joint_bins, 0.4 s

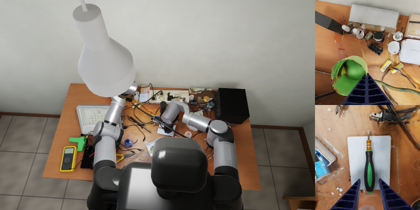R joints -77 -23 73 -69 -71 77 -105, 398 -25 50, 1 6 -100, 98 -20 0, 35. L joints -64 27 -14 -54 21 89 63, 569 279 142, 31 19 -93, 24 -96 -12, 2. Camera -20 29 1246, 44 3 -90, 6 -100 0

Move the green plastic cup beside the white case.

127 124 122 120 129 136 130 89 128 128 128 128 128 128 128 0
